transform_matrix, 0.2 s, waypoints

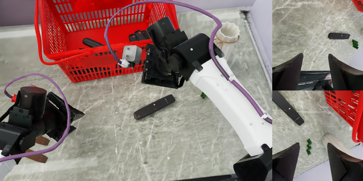R 393 -90 230, 39 23 -89, 92 -14 37, 56. L 269 182 161, 54 -24 -81, 57 -60 56, 54. Camera 14 0 870, 44 0 -90, -1 -100 0
right matrix: 0.038 0.919 0.391 0.393 0.964 -0.137 0.227 -0.090 0.263 0.369 -0.892 0.230; gripper: 0.056
left matrix: 0.616 0.570 0.544 0.269 0.763 -0.602 -0.235 0.182 0.193 0.560 -0.806 0.161; gripper: 0.054

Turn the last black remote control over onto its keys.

right matrix: -0.200 0.962 0.188 0.374 0.979 0.188 0.081 -0.087 0.042 0.200 -0.979 0.140
left matrix: 0.607 0.543 0.580 0.275 0.765 -0.597 -0.241 0.178 0.216 0.590 -0.778 0.169
